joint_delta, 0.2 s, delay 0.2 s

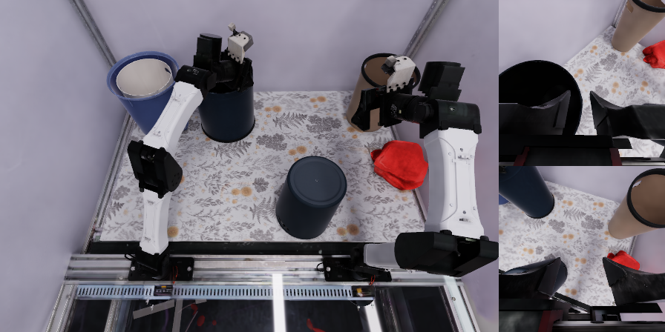R joints -10 80 95 -55 -24 -18, 357 -306 324, 75 29 -59, 35 -94 -2, 90. L joints -19 128 136 -35 24 10, 549 37 286, 63 -65 -42, -72 -69 0, 42. Camera -123 13 858, 51 2 -86, 1 -100 -2

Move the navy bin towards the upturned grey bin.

R500500500500500500501 L498523500484495503501
